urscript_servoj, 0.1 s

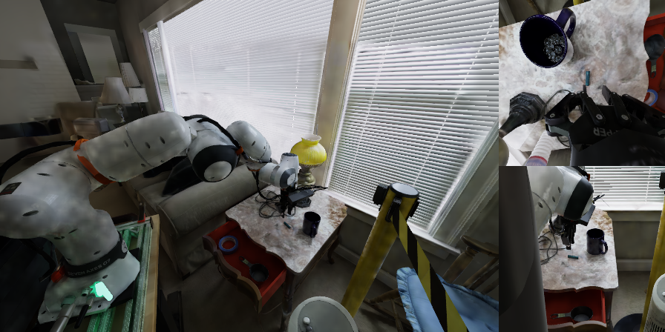R joints -4 70 21 -70 -32 135 -69, 719 134 86, 2 -4 -100, -99 -10 -2, 43. Camera 254 -460 744, 35 82 -45, 92 -39 0
servoj([-0.0703, 1.2161, 0.3680, -1.2258, -0.5565, 2.3560, -1.2086])
rq_move(131)

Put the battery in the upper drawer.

servoj([-0.0802, 1.2819, 0.4051, -1.1088, -0.5198, 2.2867, -1.2815])
rq_move(132)
